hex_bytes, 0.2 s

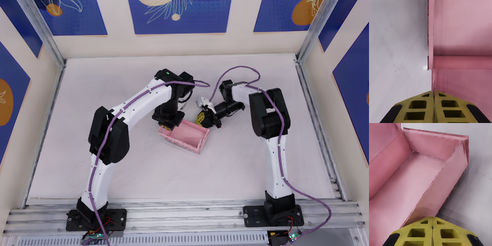R 42 939 546, -85 45 -29, -19 25 95, 0. L -73 856 484, -10 99 -7, 91 6 -41, 1. Camera 964, -1 86 51, 100 1 0

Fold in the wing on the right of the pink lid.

800800800800800800FFF8067FF8048008047F7FFF
